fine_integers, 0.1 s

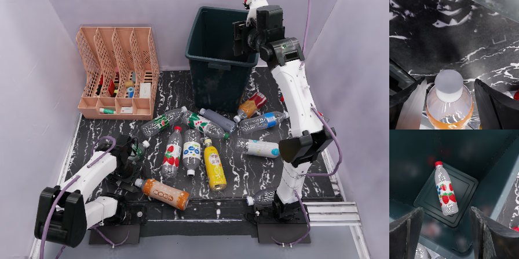R 491 -153 402, 87 25 -42, 29 -96 3, 53. L 120 242 35, -1 0 -100, 93 -36 -1, 58. Camera -179 4 954, 51 1 -86, 0 -100 -2
49119,-15312,40198,-25133,-3905,-16109,5320,12034,24244,3480,-25896,-17669,80,5782

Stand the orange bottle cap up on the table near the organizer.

49120,-15312,40198,-25132,-3904,-16109,5406,11976,24291,3340,-26006,-17500,-14,5800
